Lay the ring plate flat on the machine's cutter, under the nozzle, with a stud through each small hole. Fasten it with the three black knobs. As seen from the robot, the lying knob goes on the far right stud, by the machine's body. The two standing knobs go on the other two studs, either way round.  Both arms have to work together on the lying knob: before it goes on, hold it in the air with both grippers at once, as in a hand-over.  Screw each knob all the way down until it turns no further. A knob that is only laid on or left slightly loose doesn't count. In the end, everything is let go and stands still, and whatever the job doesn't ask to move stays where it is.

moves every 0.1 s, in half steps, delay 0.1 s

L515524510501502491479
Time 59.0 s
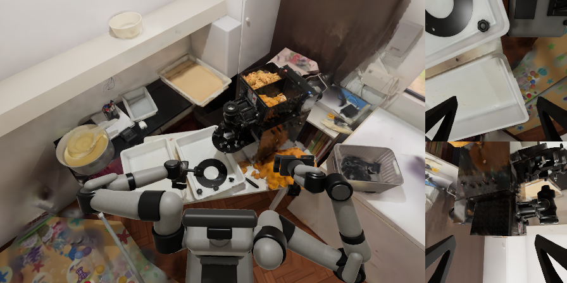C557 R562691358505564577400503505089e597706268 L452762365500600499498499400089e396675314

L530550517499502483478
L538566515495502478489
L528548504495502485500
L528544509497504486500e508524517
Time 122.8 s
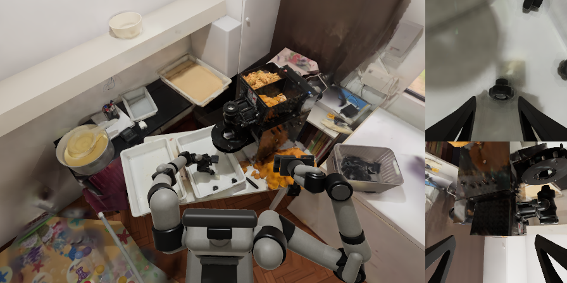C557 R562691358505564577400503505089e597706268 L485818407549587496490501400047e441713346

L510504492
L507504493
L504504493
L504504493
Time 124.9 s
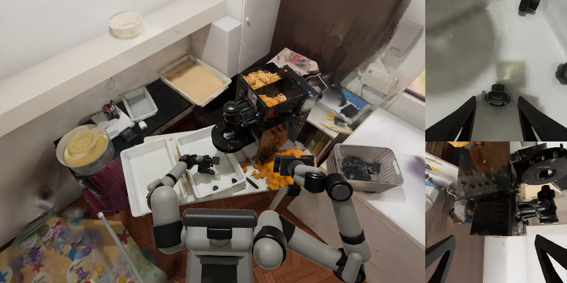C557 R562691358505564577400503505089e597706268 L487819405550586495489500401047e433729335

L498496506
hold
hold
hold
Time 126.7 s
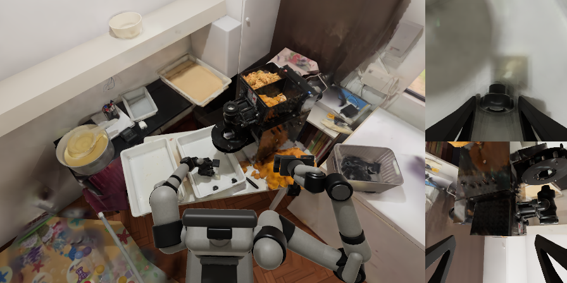C557 R562691358505564577400503505089e597706268 L486827405548587494489499401047e441730337

L504502501501500498494
L504500501501500498494
L503500502501500498488
L502500501501500498488
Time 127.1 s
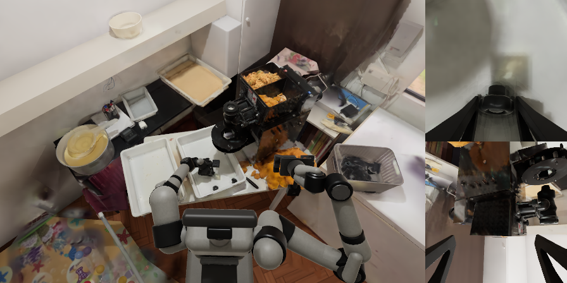C557 R562691358505564577400503505089e597706268 L486827405549587494489499401037e442730338

L503500499501500498488
L502500501503500499488
L502500501500500500494
L501500498500500500494
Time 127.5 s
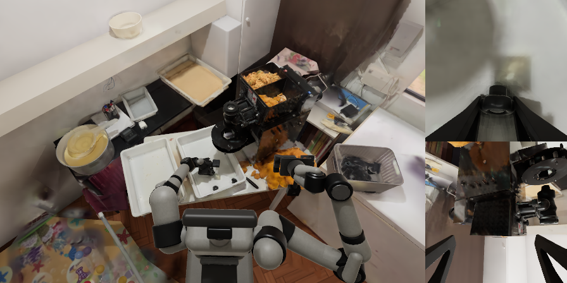C557 R562691358505564577400503505089e597706268 L487827406549587495489500401035e442730338

L498500499500500500494
L500500500500500500504
hold
hold
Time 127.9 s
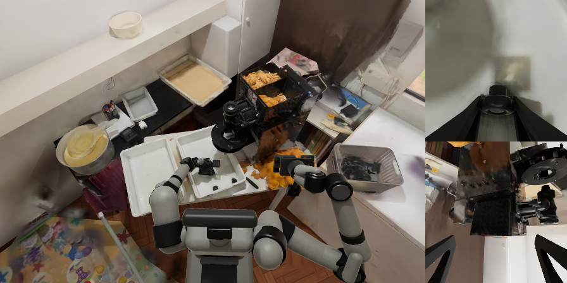C557 R562691358505564577400503505089e597706268 L487827406549587495489500401035e442730338

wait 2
L500494500501506513500
L500488500503512524500
L497490501506514530500
L490488508507514533500
L491488511509516534500
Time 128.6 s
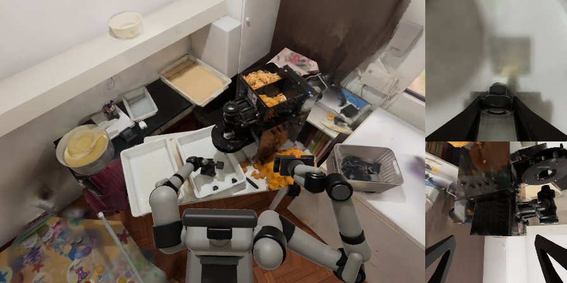C557 R562691358505564577400503505089e597706268 L487827404531595494480500402035e442729338

L497488512511518534500
L503490509512518532500
L506490509511516531500
L504490508512516532500
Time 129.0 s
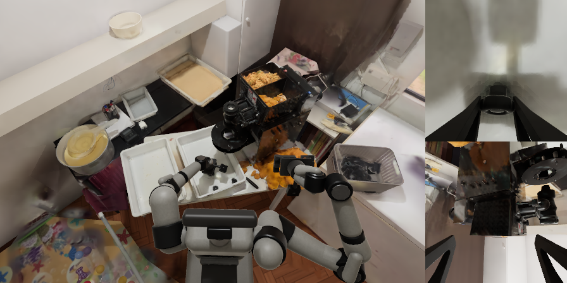C557 R562691358505564577400503505089e597706268 L486826404507600498468500405035e444726340

L503490509514516530500
L502492508514516530500
L499492509515516532500
L500492507516516530500
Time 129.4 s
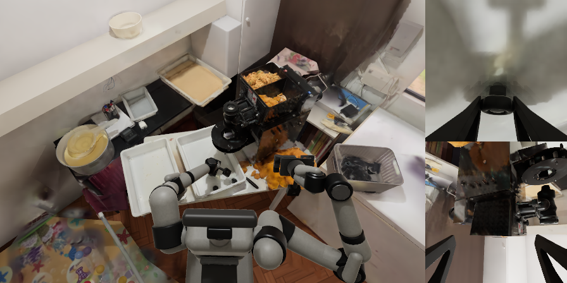C557 R562691358505564577400503505089e597706268 L486826405484598508457501410035e450725341

L503494507516514527500
L502498508513512523500
L500502507511510519500
L503500502505506511500
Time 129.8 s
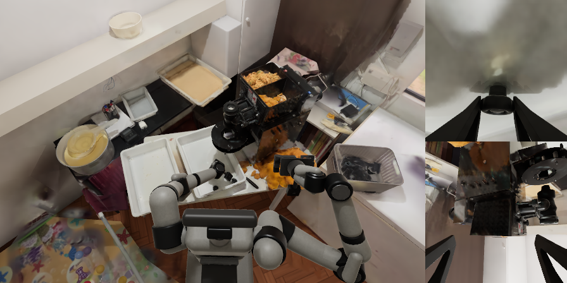C557 R562691358505564577400503505089e597706268 L486826406469593520448501414035e454725341

hold
hold
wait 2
L499502502
L499506502
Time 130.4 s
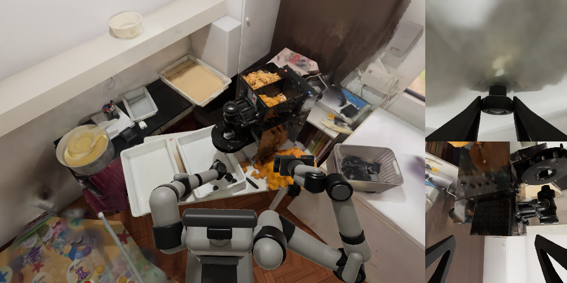C557 R562691358505564577400503505089e597706268 L486826406468592521447501415035e456725341

L503504499500500500515
L504502498500500500515
L504500501501500498511
hold
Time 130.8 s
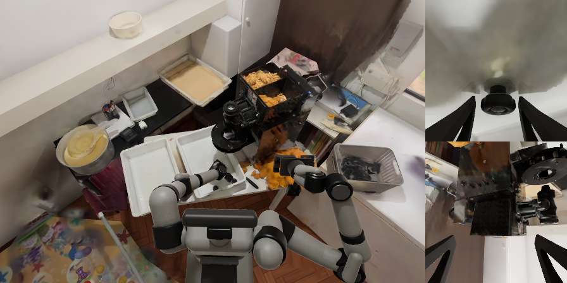C557 R562691358505564577400503505089e597706268 L486826406467592520448500415049e457725341

hold
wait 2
L503500499497512498500
L504500498496524495500
L497500501496528495500
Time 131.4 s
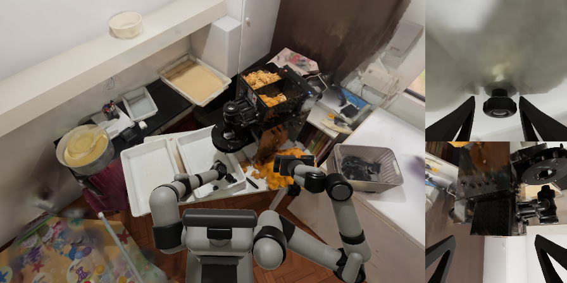C557 R562691358505564577400503505089e597706268 L489827405472594521441500420049e455725341

L489496505495528497500
L493494507495528497500
L498494506496530495500
L499494504496530495500
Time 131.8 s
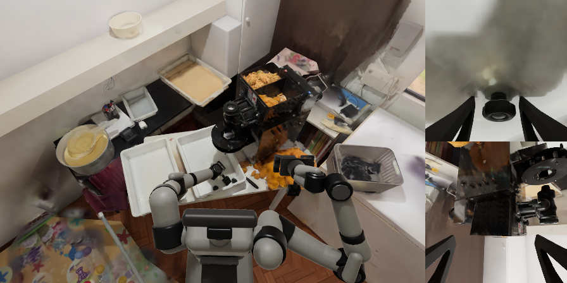C557 R562691358505564577400503505089e597706268 L489827405480595523425500434049e450723342

L495496504495528497500
L497496505495528497500
L497496505498528496500
L492496504500516500500
